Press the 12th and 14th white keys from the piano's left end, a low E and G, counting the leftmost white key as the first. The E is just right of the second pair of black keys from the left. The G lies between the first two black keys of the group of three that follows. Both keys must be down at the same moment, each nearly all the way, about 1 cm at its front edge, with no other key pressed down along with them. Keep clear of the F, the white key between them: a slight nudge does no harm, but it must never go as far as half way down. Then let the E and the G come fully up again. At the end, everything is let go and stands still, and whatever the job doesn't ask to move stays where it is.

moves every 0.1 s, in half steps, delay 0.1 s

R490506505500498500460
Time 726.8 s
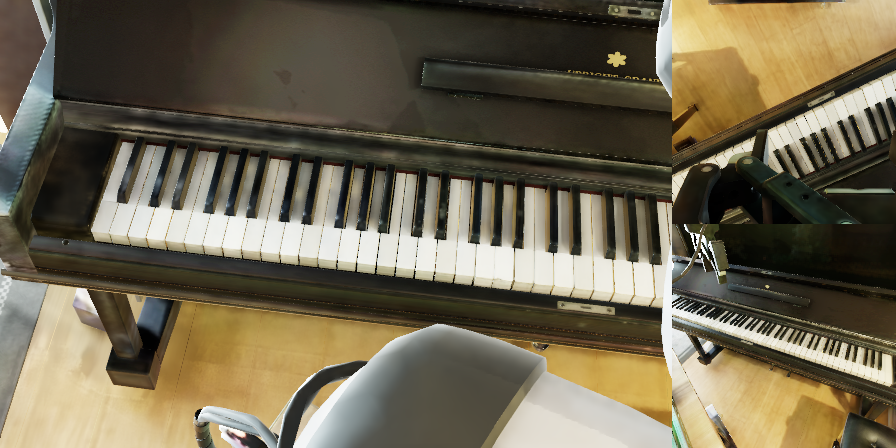C557 R580652356493600498417495555087e518564259

R478514510500496500460
R456528522501494498460
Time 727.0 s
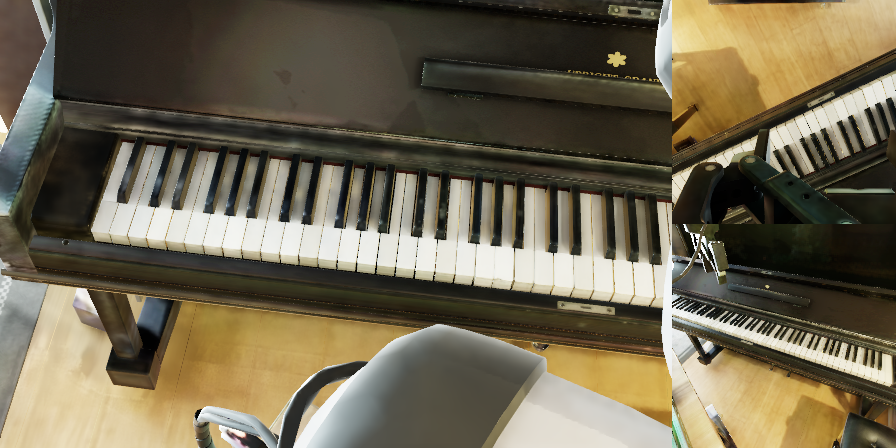C557 R579653356493600497416496554075e518564259

R440540534502492499461
R427548541502492499471
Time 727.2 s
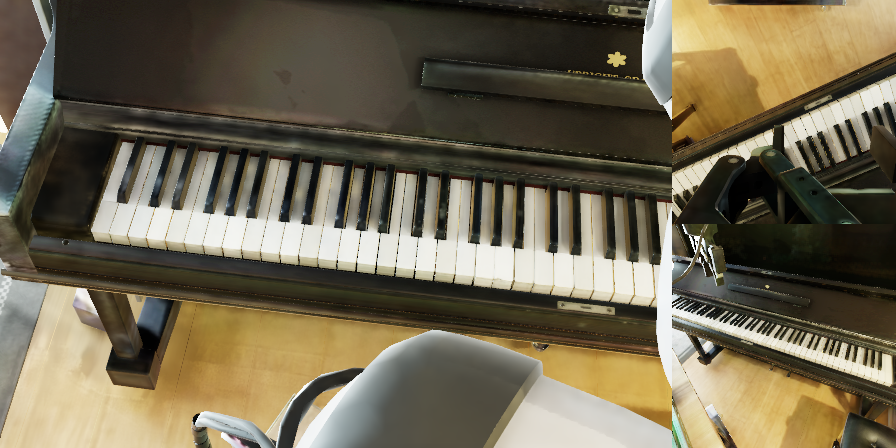C557 R576655358494600497415496552056e518564259

R423552542502492499480
R423554542502494499490
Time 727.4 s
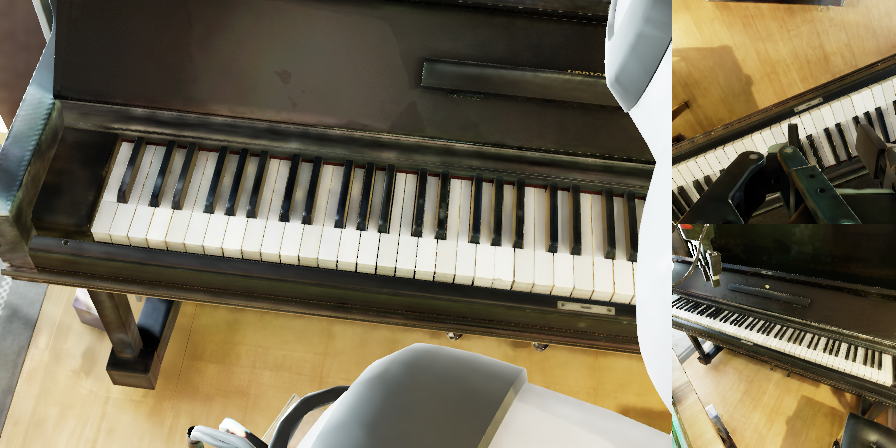C557 R570659361494600497413496549037e518564259

R425554542502494499500
R425554542502494499500
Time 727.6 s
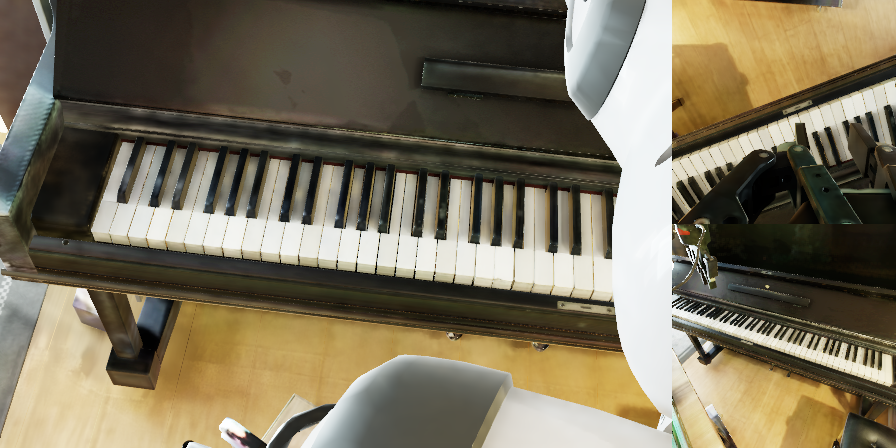C557 R564662363495600497412497547036e519564260

R424554544502494499500
R426554545502494501500
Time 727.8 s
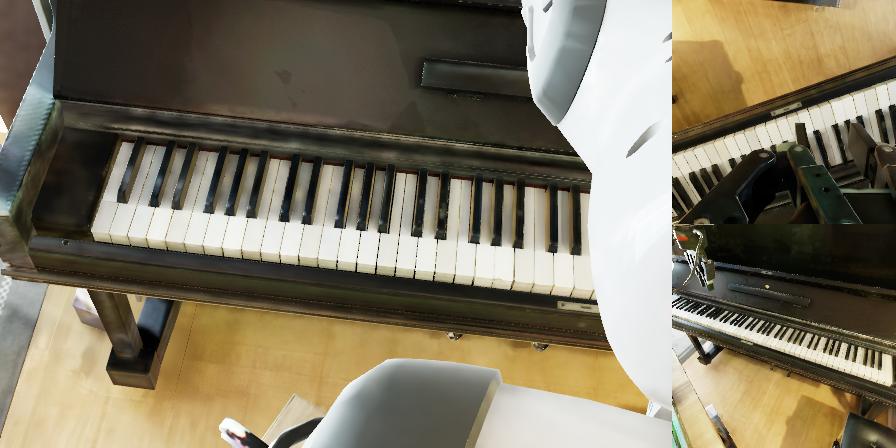C557 R558666366496600497410497544036e519563261

R426556545502494501500
R426556545502494501500
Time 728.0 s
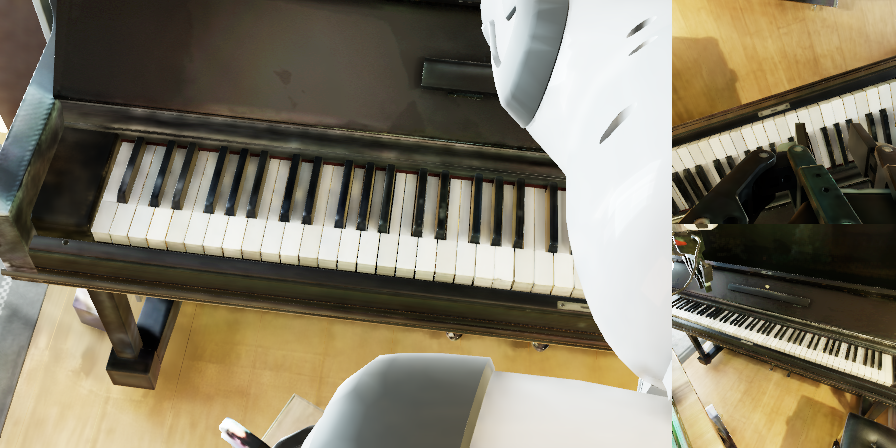C557 R553670369496600497409498542036e520563263

R426558545502494501500
R424558544502492501500
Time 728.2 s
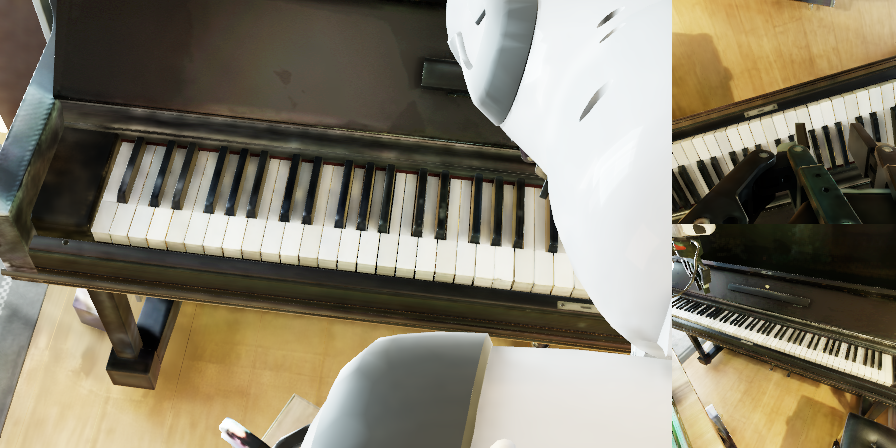C557 R547674372497600498408498539036e521562266

R424560544502492501500
R427560543502494501500
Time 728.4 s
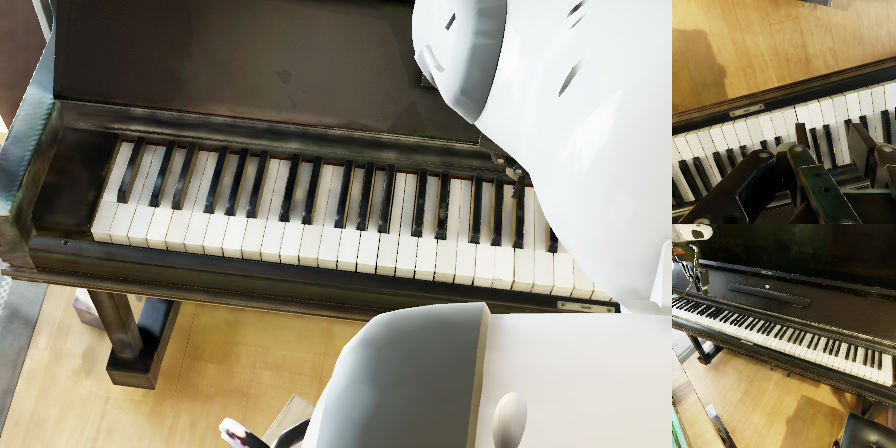C557 R542678374497600498407498536036e522561269

R427560543502494501500
R427562543502494501500
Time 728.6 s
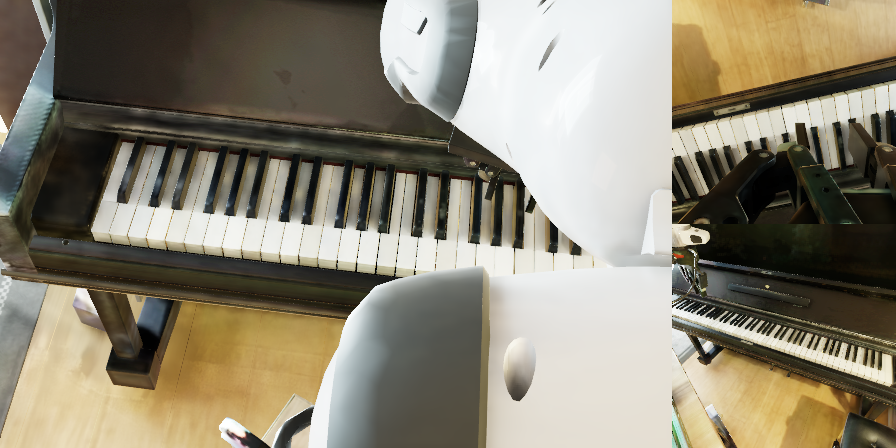C557 R536682377498600498406499534036e523561273

R424562544502494501500
R424562546501494502500
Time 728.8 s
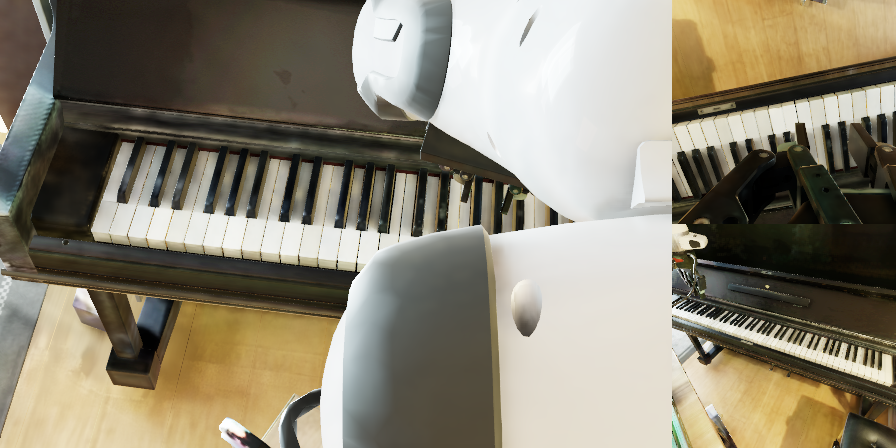C557 R531687379498600499405499531036e524561277

R425562548499492502500
R426560551500492500500
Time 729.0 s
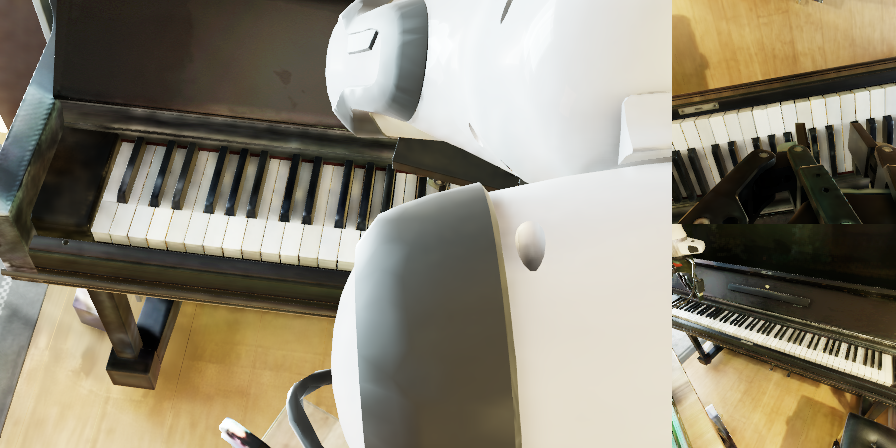C557 R526691381498600499404498529036e525561282

R429562554500492500500
R429566554500492500500
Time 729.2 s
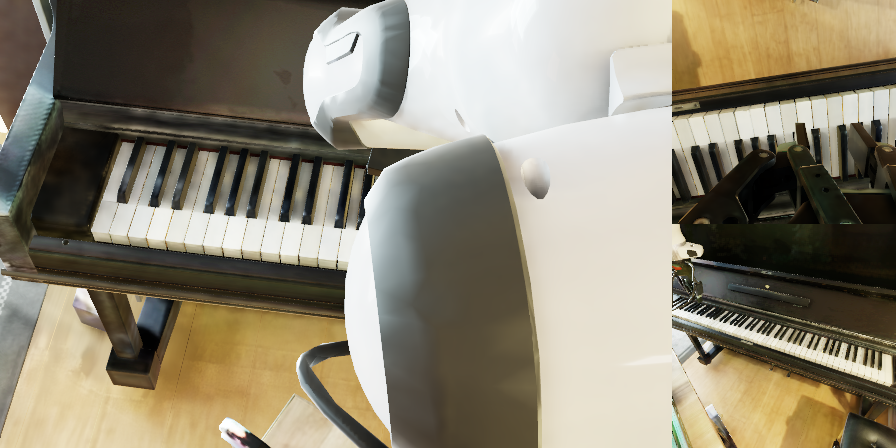C557 R520695384498600499403499526036e526561288

R429566554500492500500
R430570552500492500500
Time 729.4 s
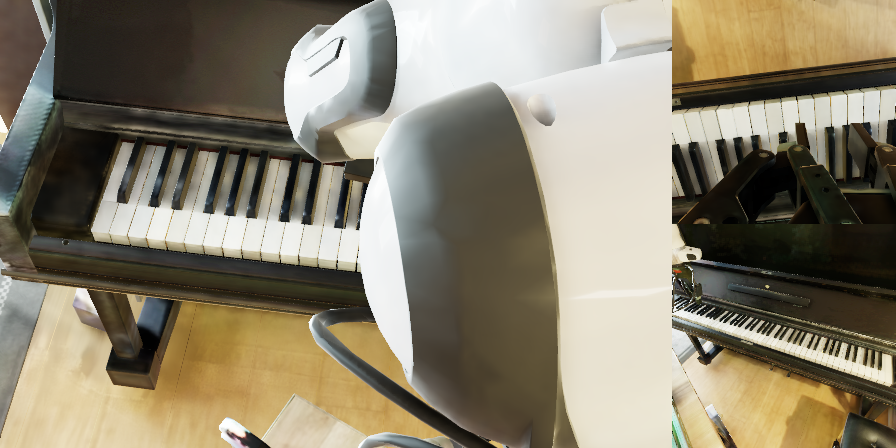C557 R516700386499600499403499523036e527562294

R430572552500492500500
R430574552500492500500
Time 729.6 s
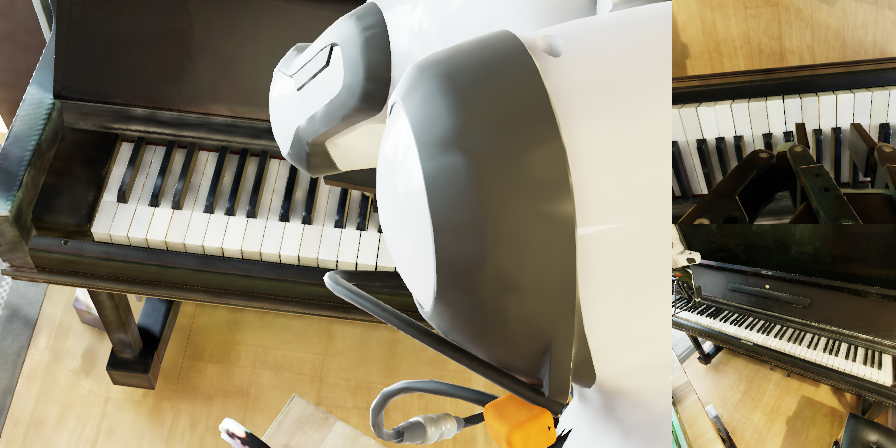C557 R511705389500600500402500521036e528563301

R433578551500492500500
R435582549499492502500
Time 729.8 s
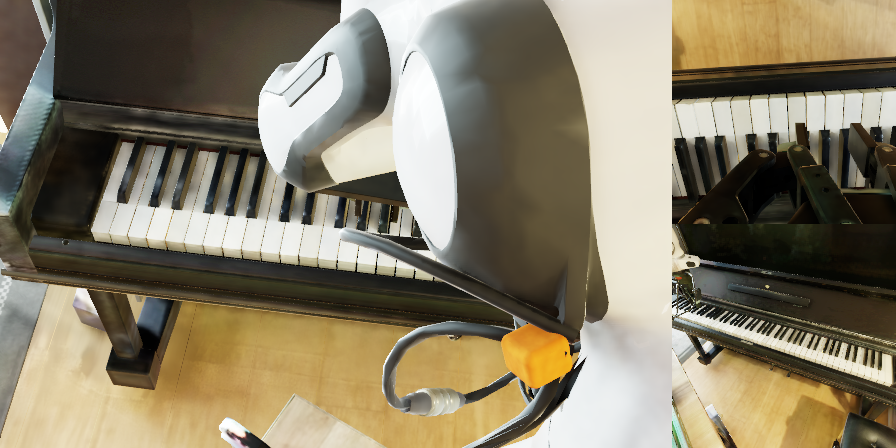C557 R506710391501600500402501518036e530565308

R440580547499492502500
R457562539
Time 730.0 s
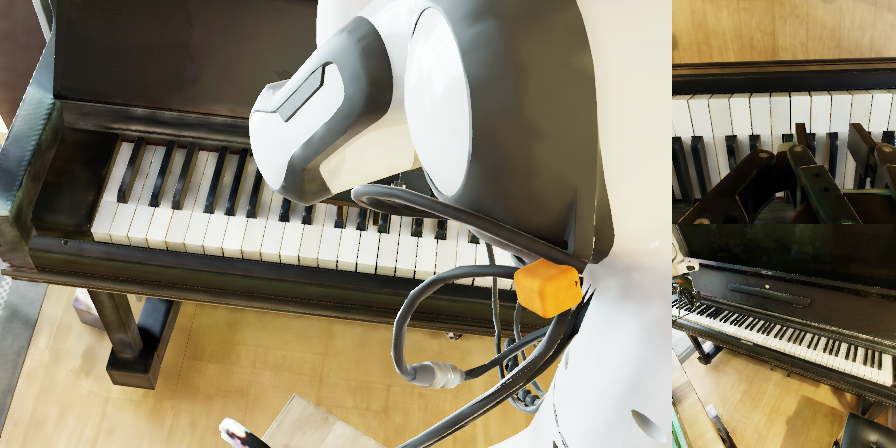C557 R502715393500600499401500515036e531568315

R469558534
R480550532
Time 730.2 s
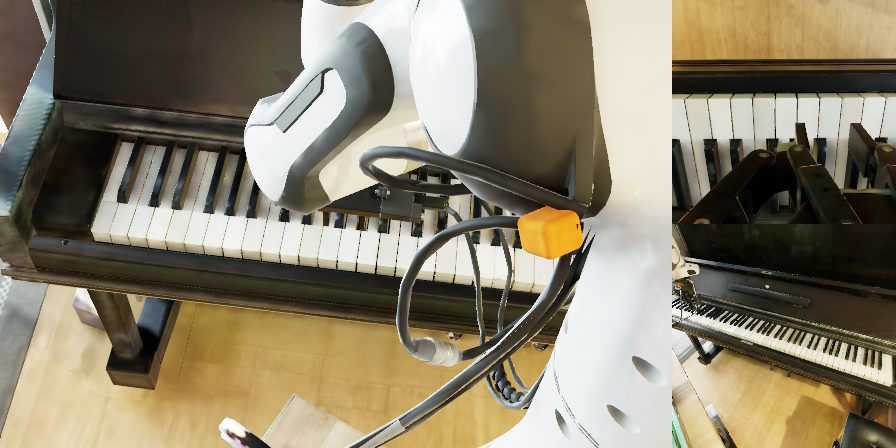C557 R499719394500600499401500514036e531571320

R485546529
R486542525
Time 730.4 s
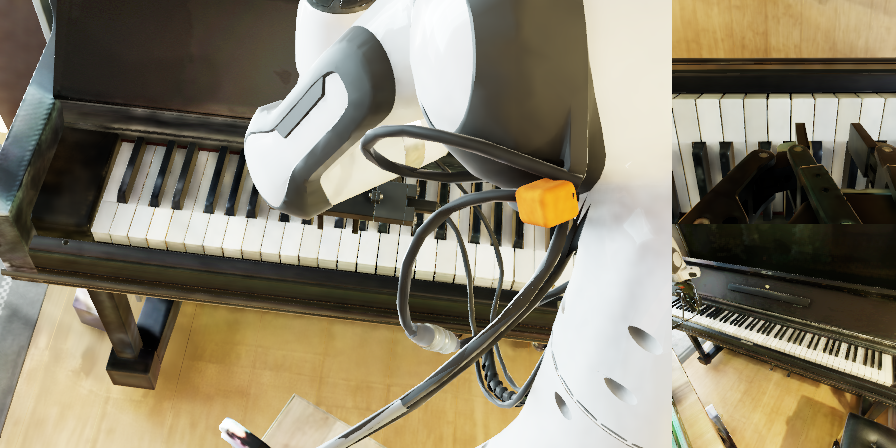C557 R498723395500600499401500513036e532573324

R487536523502500499500
R489530522
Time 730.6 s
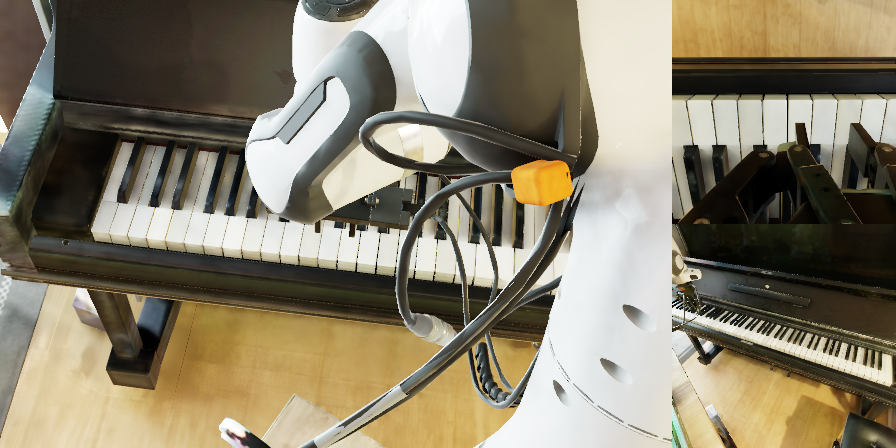C557 R497725396499600498401500513036e532574326

R492526520
R492524520
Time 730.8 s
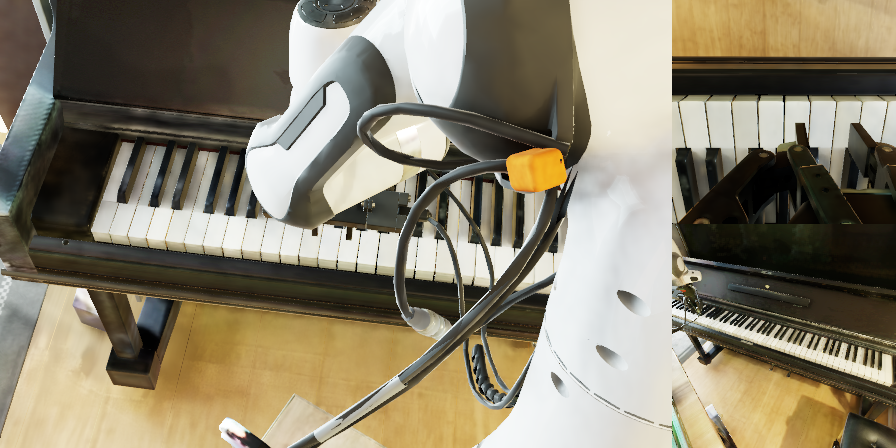C557 R496727396500600499401500513036e531576328

R494522519
R494522519
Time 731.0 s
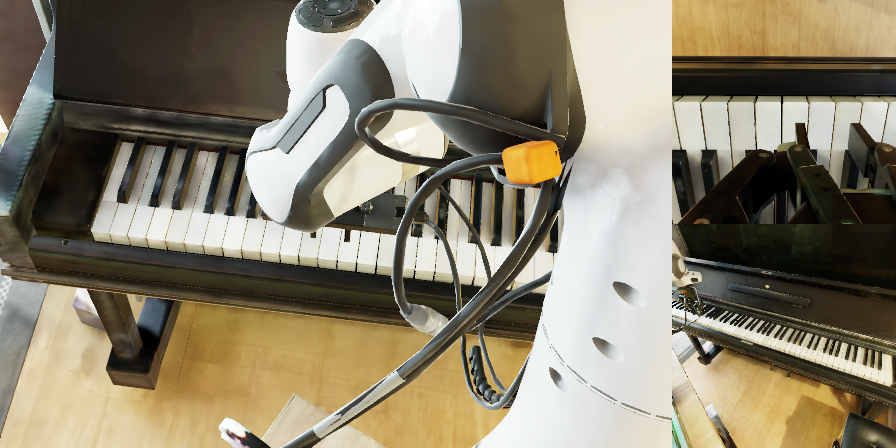C557 R496729396500600499401500513036e531576329

R495516517
R497512518
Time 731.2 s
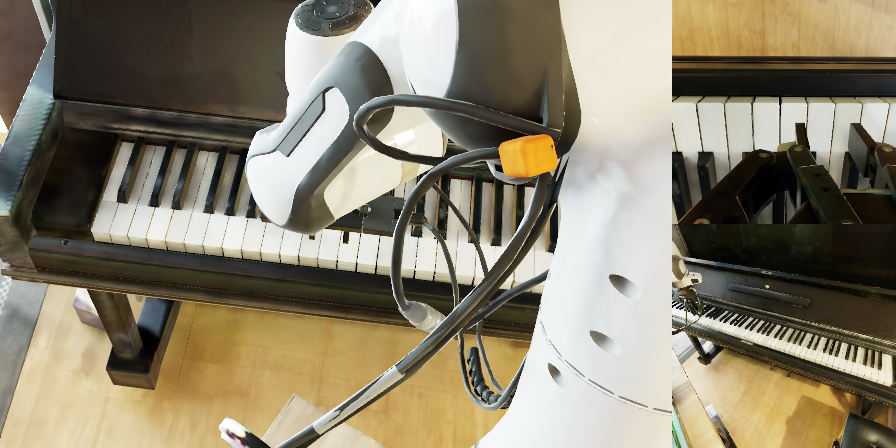C557 R495730396500600498401500513036e531577330

R497506516
R499504516
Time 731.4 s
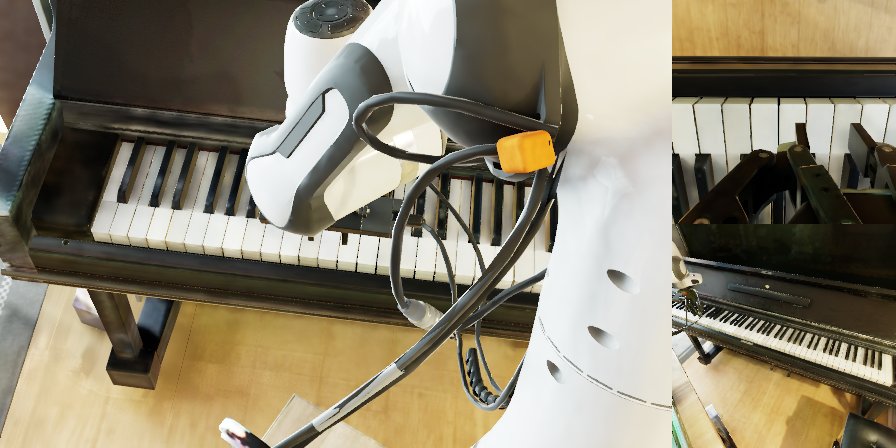C557 R495730397500600498401500513036e531578331

R499504516
R500504515
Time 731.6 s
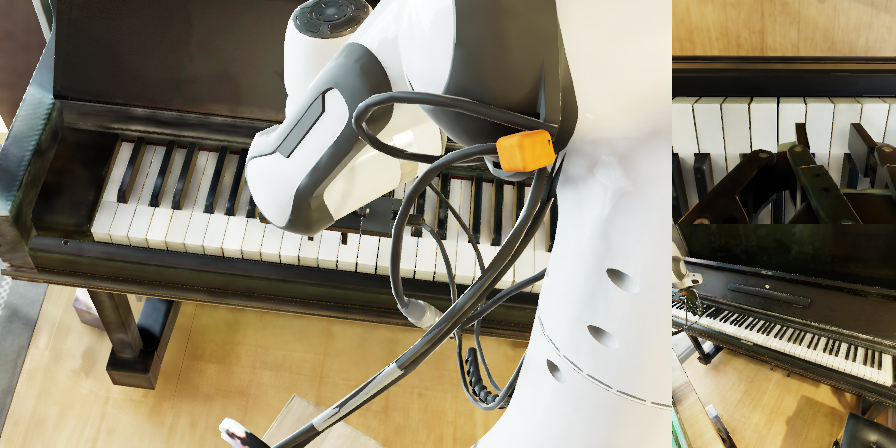C557 R495730397500600499401500513036e531578331

R498504512
R500504508
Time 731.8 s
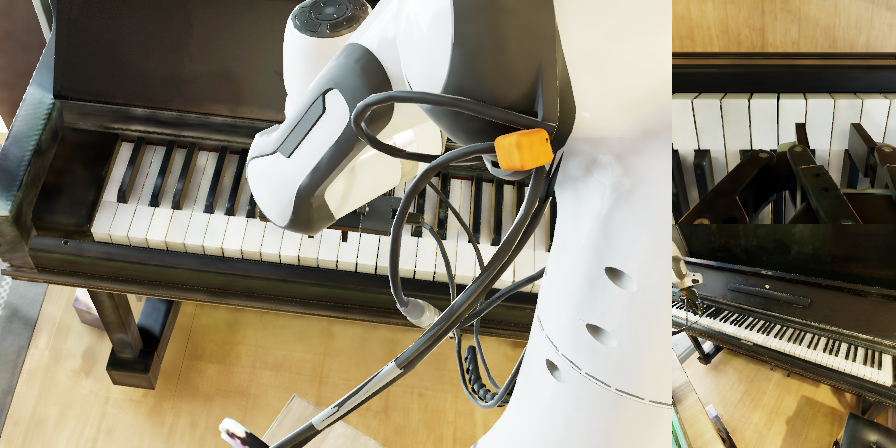C557 R495730398500600499401500513036e531578331

R499502504
hold
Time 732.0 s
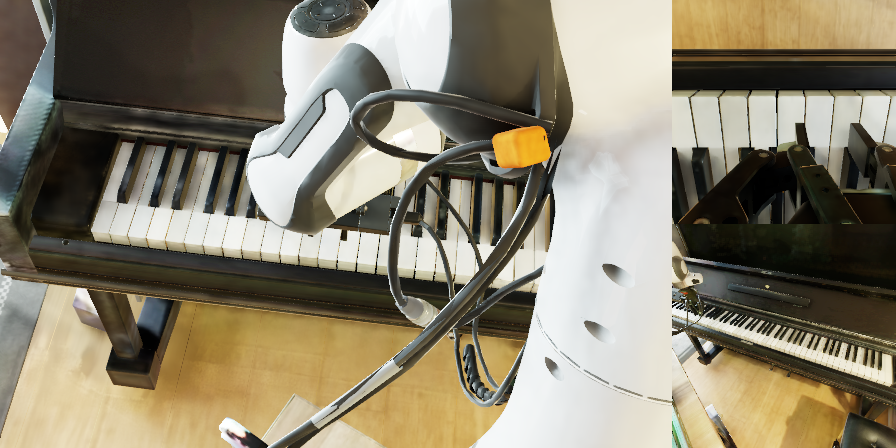C557 R495731398500600500401500513036e531578332

hold
hold
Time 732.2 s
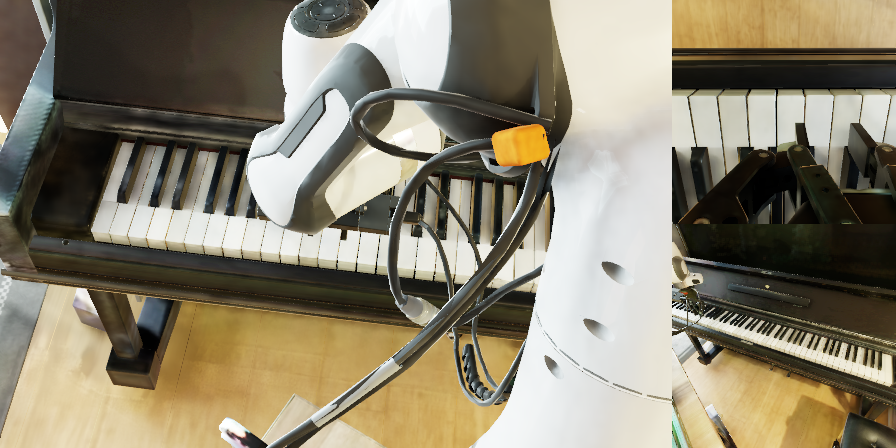C557 R495731399500600500401500513036e531579332

hold
R502512494
R503524490
R503524490
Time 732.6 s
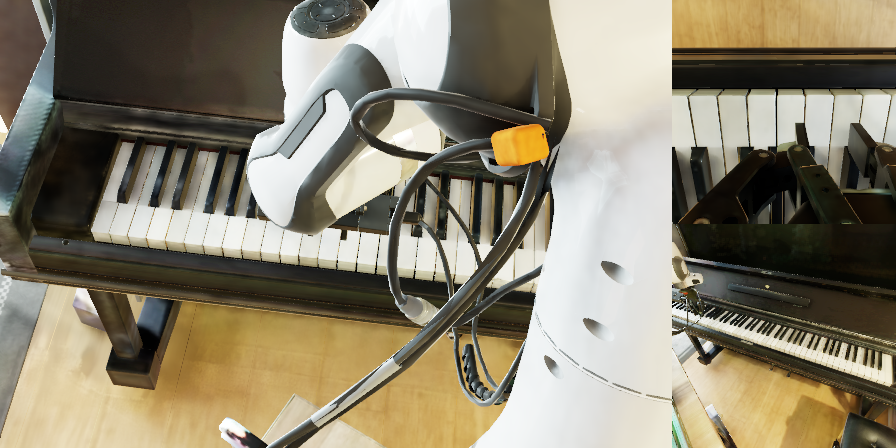C557 R495732399500600500401500513036e530579332

R501526490
R500524494
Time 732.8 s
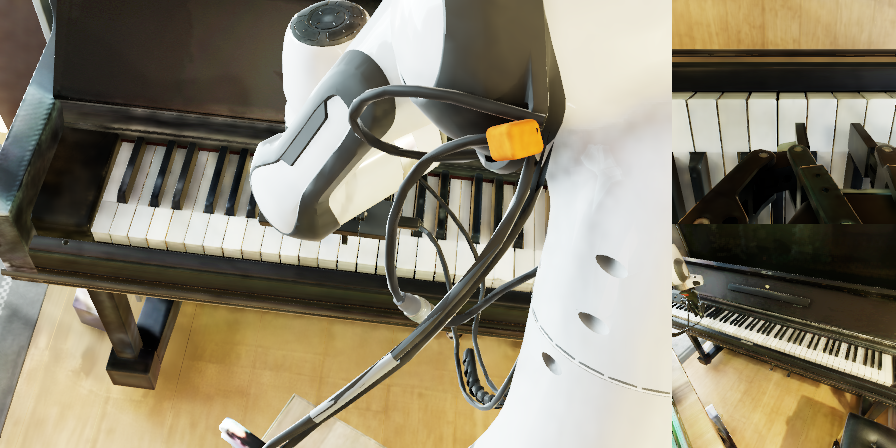C557 R495734398500600500401500513036e530580334

R501524496
R501524498
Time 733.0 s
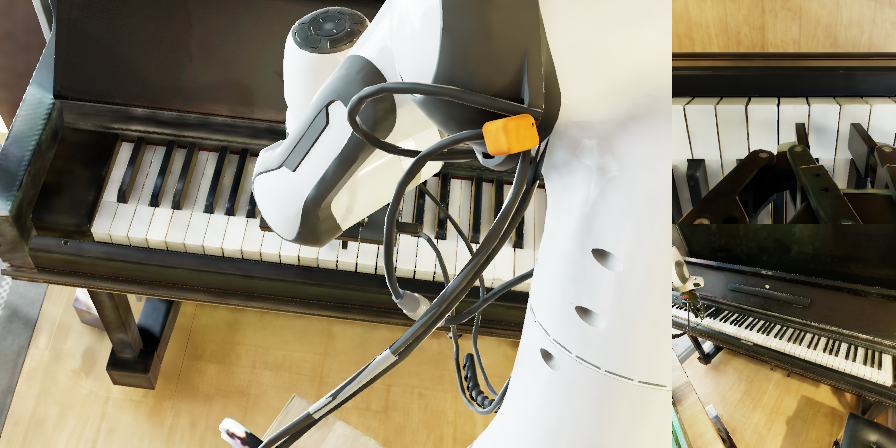C557 R495735397500600500401500513036e530581335

R500518500
R499516502
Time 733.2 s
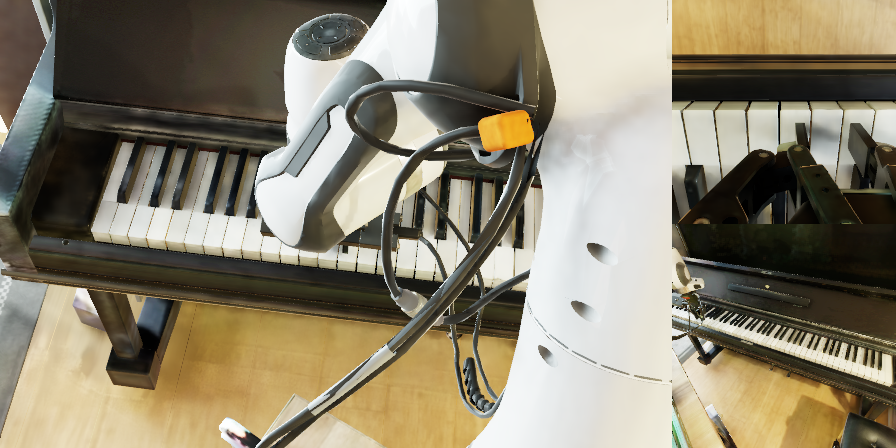C557 R496737397500600500401500513036e530582335

R499514502
R499512502
